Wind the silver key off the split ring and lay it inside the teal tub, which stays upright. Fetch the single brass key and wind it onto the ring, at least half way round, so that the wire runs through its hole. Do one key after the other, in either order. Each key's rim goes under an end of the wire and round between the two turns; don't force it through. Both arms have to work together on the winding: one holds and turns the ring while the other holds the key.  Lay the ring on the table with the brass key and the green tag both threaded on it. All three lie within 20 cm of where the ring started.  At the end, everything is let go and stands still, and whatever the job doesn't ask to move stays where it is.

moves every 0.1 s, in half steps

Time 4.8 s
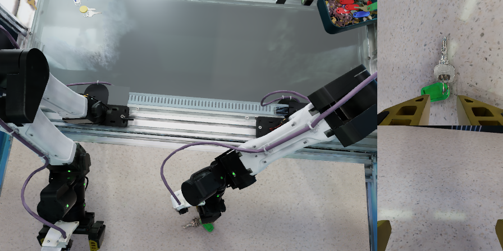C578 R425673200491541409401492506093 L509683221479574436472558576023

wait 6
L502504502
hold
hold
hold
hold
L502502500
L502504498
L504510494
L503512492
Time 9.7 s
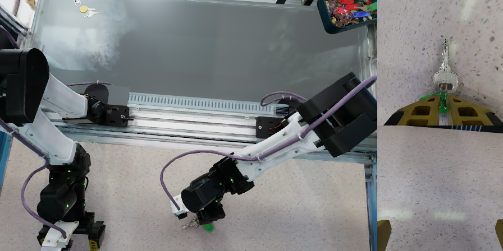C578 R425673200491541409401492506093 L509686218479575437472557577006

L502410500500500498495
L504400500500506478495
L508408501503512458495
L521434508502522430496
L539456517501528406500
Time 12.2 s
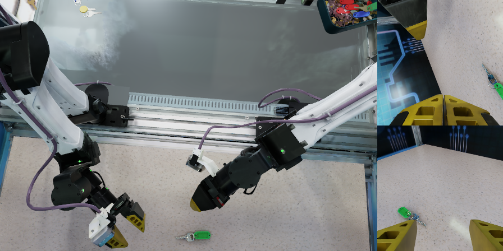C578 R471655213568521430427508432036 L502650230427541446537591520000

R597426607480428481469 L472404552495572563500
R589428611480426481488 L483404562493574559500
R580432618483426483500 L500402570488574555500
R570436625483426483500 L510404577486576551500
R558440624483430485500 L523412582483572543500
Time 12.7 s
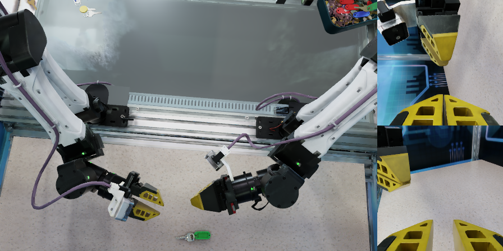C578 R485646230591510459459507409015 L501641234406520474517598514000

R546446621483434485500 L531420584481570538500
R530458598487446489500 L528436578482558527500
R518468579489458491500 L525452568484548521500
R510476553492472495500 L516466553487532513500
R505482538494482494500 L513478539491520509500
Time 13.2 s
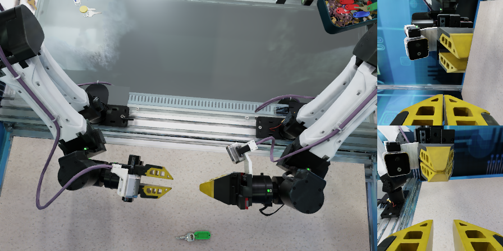C578 R492640245599503488487503401015 L506632243400504504504600504000

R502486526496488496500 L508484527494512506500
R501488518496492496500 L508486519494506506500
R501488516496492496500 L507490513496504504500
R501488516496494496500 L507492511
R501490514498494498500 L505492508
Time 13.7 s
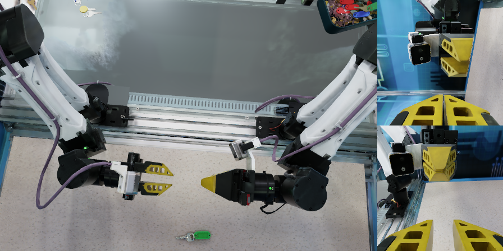C578 R492639247600501491491502400015 L506631245400502508502600502000

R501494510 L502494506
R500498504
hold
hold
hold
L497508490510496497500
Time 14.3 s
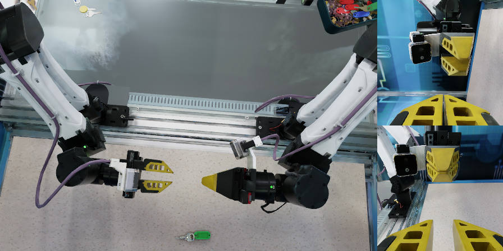C578 R492638248600501492492501400015 L507630246400501508501600502000

L492514481517494493500
L487534459541486485500
L481554437562478475500
L477576418584468465500
L477586408595460458500
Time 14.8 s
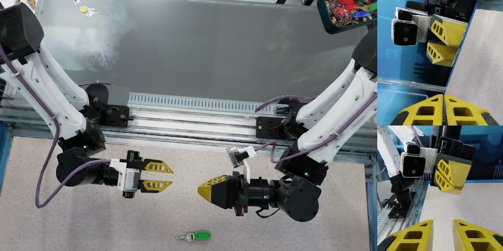C578 R492638248600501492492501400015 L505636241400508504509597523000

L485602413601456452500
L494618420604454450500
L505630435604452446523
L514636445604450444523
L525636458602446442516
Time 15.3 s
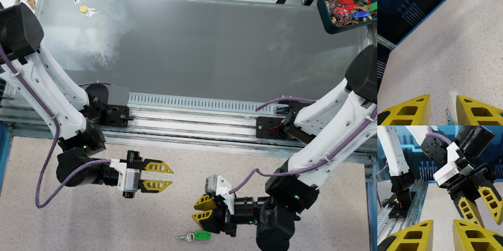C578 R492638248600501492492501400015 L503656226409540491518558579022

L534636469600446440500
L543628485591448439500
L548620496585452439500
L544594504568460448500
L539572511553470460500
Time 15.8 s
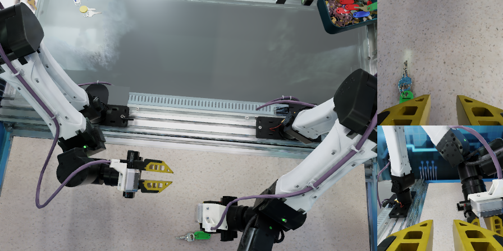C578 R492638248600501492492502400015 L509675222429570494502511599022

L529548514536480471500
L519530511523490480500
L510520505515496487500
L506514504509498491500
L504514502509500491500
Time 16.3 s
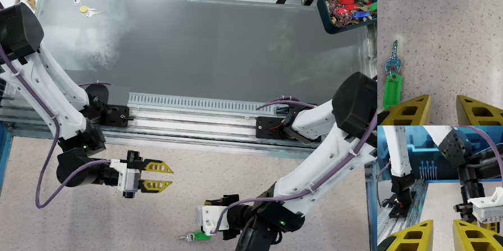C578 R492638248600501492492502400015 L511678224434575496496502600022

L504514504507500491500
L502512504508500493500
L502508504504500496500
L500504504
hold
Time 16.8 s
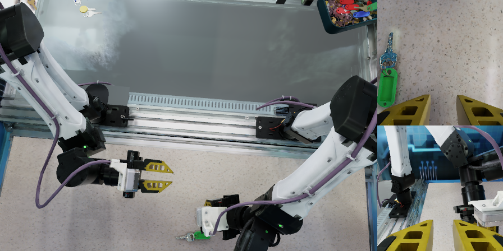C578 R492638248600501492492502400015 L512680224437577498496498600022

hold
hold
L495498486501498492500
L492496475503496486500
L486494451504490470500
L483496443506488455500
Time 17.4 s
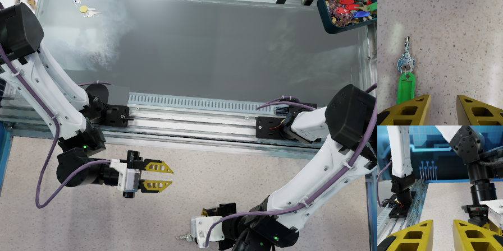C578 R492638248600501492492502400015 L509677217443582497493499600022

L485502439510484445500
L496510444511482439500
L510530469512484447500
L519544490513488457500
L525548512512492471500
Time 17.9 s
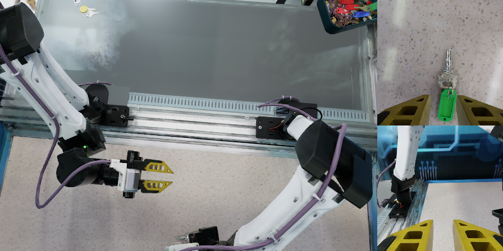C578 R492638248600501492492502400015 L504678204466594495485500599022

L519540513509494481500
L511524511505496490500
L505514510504498494500
L503512510504500494500
L503512510
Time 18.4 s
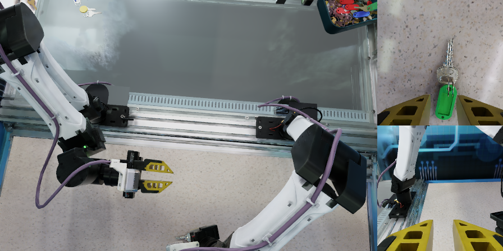C578 R492638248600501492492502400015 L505681205470595496483499599022

L503510510
L503510508
L500508506
L500506504
hold
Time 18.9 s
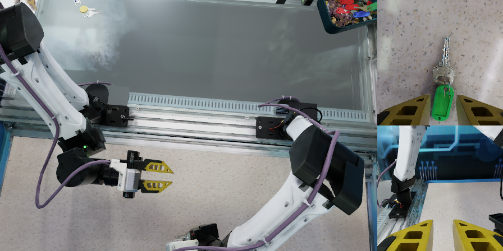C578 R492638248600501492492502400015 L505682206473596497483498599022

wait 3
L500500500
L500502502
L498508504
L498514506
L498518504
L498524504
L500526504
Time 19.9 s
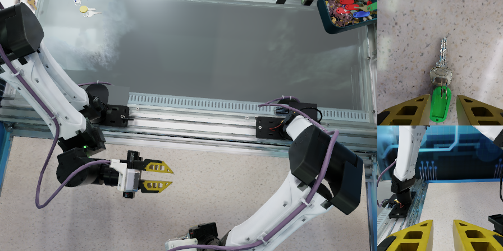C578 R492638248600501492492502400015 L505683206473596498483498599022

L500526504
L500520502
L498516498
L498514498
L498514498
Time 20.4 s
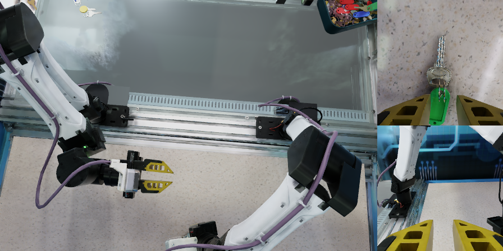C578 R492638248600501492492502400015 L505685207474596498483497599022

L500512498
L498506498
L498502496
hold
hold
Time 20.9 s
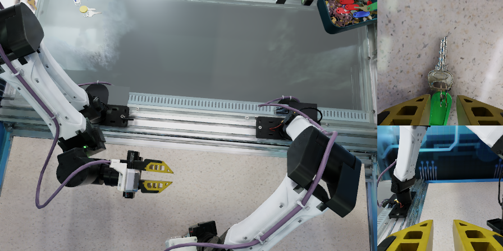C578 R492638248600501492492502400015 L505686207473596497483498599022

hold
hold
L502502502500500500489
L502504502500500500489
L500502502500500500482
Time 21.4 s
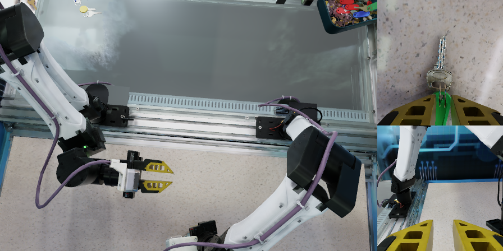C578 R492638248600501492492502400015 L505686207473596498483498599009

L498498500500500500488
L498498498498500500495
L498498498498500500495
L498498498498500500495
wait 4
L500494500496506496495
L502490500491510493495
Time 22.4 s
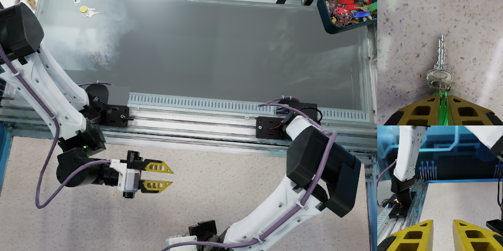C578 R492638248600501492492502400015 L505687207474596497483499599006

L504478502480524481495
L508466503470538472495
L514448505461552461495
L520430502454560455495
L522410498450564454495
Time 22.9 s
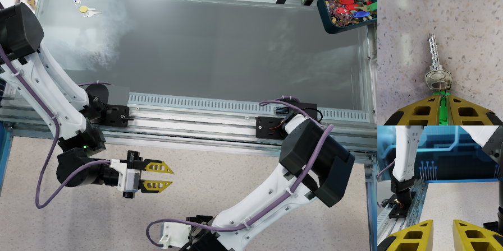C578 R492638248600501492492502400015 L504685209488598484510517598006

L519390490444564456495
L519386488442566456495
L521388490442566454495
L528402498444564450495
L536418503446562446495
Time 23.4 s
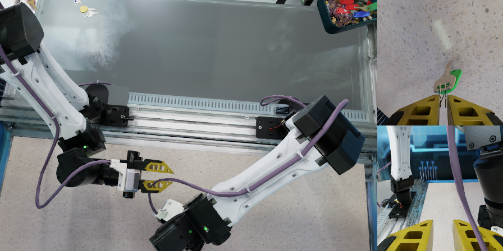C578 R492638248600501492492502400015 L505672210500590457554536576006

L541422507445560444495
L537414505442560448495
L541392509442554473495
L545374512443550494495
L540362519450544526495
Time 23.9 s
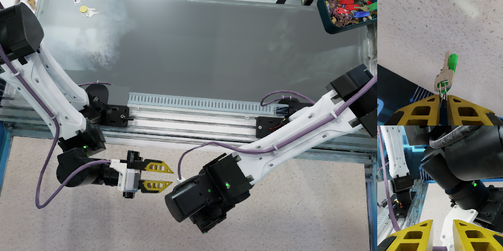C578 R492638248600501492492502400015 L513664216501577436583535544006

L524358524456542548495
L501378534465544563495
L479400544473550570495
L451434540486556571495
L427456538494560573495
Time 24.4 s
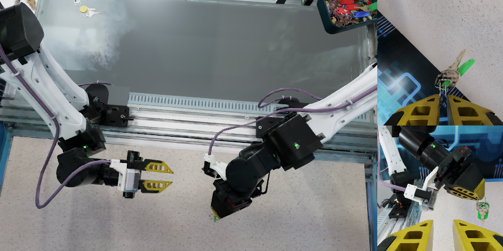C578 R492638248600501492492502400015 L517649226457558431571569514006

L414456533500562574495
L412444535504562576495
L423414538502560580495
L433398541502560582495
L450394550504562578495
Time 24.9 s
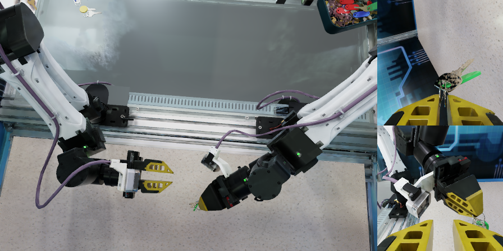C578 R492638248600501492492502400015 L507650231424544452547588506005

L464392555504564574495
L479392564503566566495
L491398569503568560495
L504408574500568550495
L514420575497566542495
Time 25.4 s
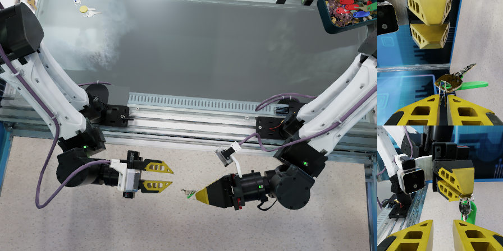C578 R492638248600501492492502400015 L504639237403516483515599505005

L517434567494554531495
L517448557494544523495
L513460541493530517495
L510472527493520511495
L507480515494512506495
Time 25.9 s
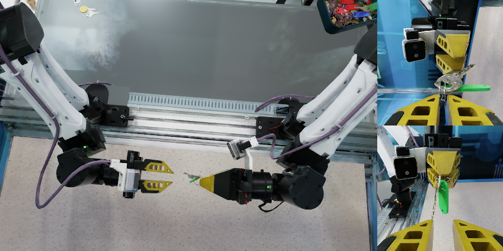C578 R492638248600501492492502400015 L506632246400503506503600504005

L507484509494506506495
L506484504494504504495
L506484502494502504495
L506488502
L504488502
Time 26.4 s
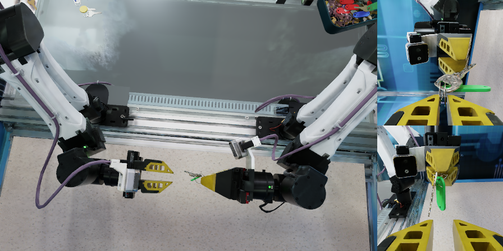C578 R492638248600501492492502400015 L506631246400502508502600503005

L502490502
L502492502
L500492502
L500494500
hold
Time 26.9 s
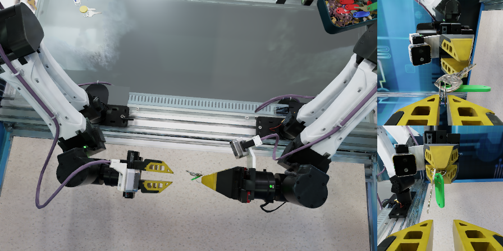C578 R492638248600501492492502400015 L507630246400501509501600502005

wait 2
R504500504500500498500
R511502509502498496500 L496500498
R515502515502498496500 L494500498500496500495
R515502513504498494500 L492500499
R511502511504502494500 L490500499
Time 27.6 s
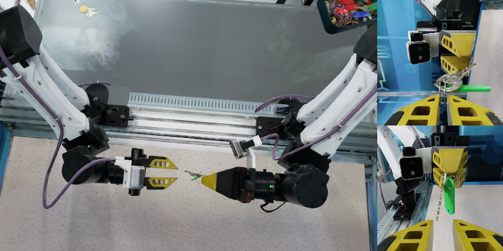C578 R495638250600499497497502400015 L506630246400501508501600502005

R507506508504502496500 L490500499
R505508510 L488500501
R507512509 L484500503
R505514508504504500500 L486500503
R502516506506506500500 L488500501
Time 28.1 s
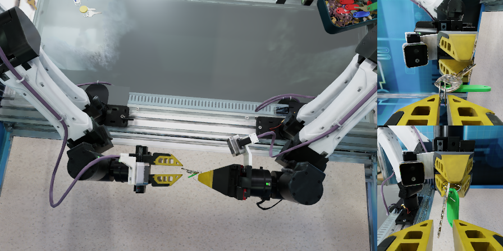C578 R497637252600497498498501400015 L505630248400501509501600502005

R500516504506506502500 L490500499
R498516502506506502500 L490502499
R496516502504506502500 L492502499
R494516500504506502500 L494500496
R494516502504504502500 L496502496
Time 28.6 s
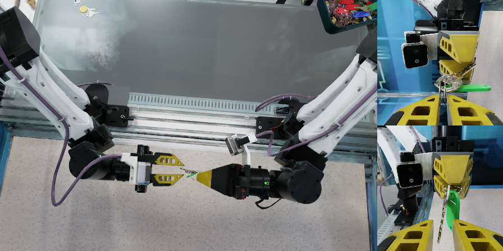C578 R498637252600497497497502400015 L504630248400501508501600502005

R494516502504504502500 L496502496
R496512502 L496500498
R496504500
R498500500
hold
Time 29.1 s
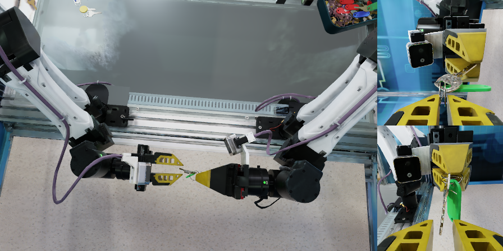C578 R497639252600499495495504400015 L504630248400501507501600502005

R500496502
hold
hold
hold
hold
hold
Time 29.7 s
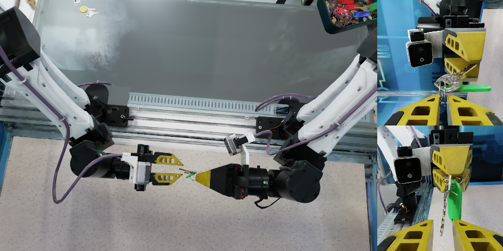C578 R497639252600498495495504400015 L504630248400501507501600502005

R500498500500500500485
R500498500500500500485
hold
R500498504
R500498504
R500498506
R500500506
R500500504 L500502498
R500502502 L502504494502496500495
R500502498500500500499 L499504492
R499502490500506500499 L499506484502490500495
R499502484502510500499 L498506476502484500495
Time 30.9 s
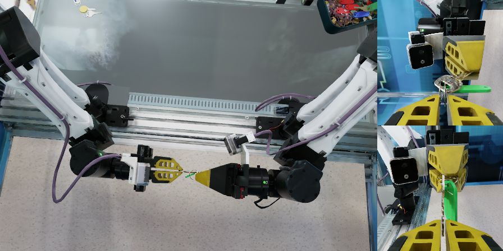C578 R497639251600498492492504400001 L503630248400501507501600501005

R500504470502520500499 L499508462502476498495
R499506462502526500499 L498510452504468498495
R499506456504530500499 L498510448504464498495
R499508456504532502499 L498512446504462498495
R501510456504534502499 L498514448506462498495
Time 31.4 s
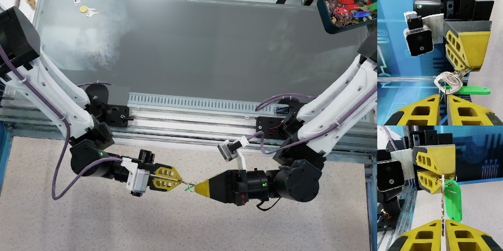C578 R497639246598498480480505402001 L503630242400501494501600501005

R501512458504534502499 L498516450506462498495
R501514460506534502499 L496518454506462498495
R499516460506534502499 L497520458506462498495
R499516464506534502499 L497520462506464498495
R501516466504534504499 L497518468506466498495
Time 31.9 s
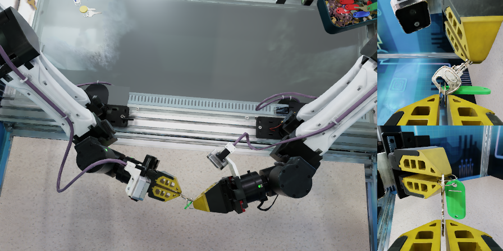C578 R496639238591498459459506409001 L502631233405502469502600501005

R502516472504530504499 L498518476506472498495
R502516478504526504499 L499516482504476498495
R501516484504518504499 L499518490504482498495
R501516488504514504499 L498518496504488498495
R501514492502508504514 L498516500504494498495
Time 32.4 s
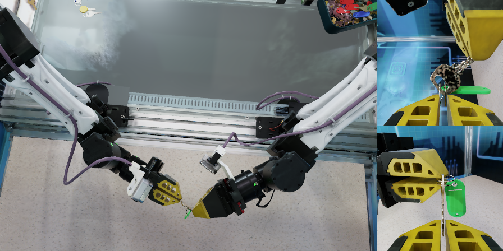C578 R496639236586498448449507414001 L502631230410502456502600501005

R502512494502506506506 L498514502
R502508494502504506511 L498508504502502500495
R499502488500506506505 L500502502
R499488488498504504508 L498496506498504502495
R499478488 L498494506498506502495
